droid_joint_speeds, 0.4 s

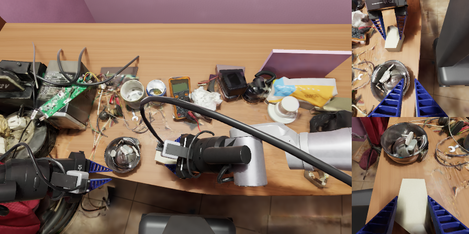R joints -52 -37 97 -93 -30 15 -75, 228 52 34, 7 70 -71, 99 -11 -1, 56. L joints -25 85 -84 -108 -6 -18 74, 160 211 100, 10 -71 -69, -98 4 -18, 22. Camera 133 4 703, 32 4 -95, 3 -100 -3

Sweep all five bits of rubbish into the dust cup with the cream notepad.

[-0.05, -0.04, -0.02, -0.12, -0.03, 0.08, 0.02, 0.56, 0.00, 0.02, 0.00, -0.01, 0.00, 0.00, 0.00, 0.79]
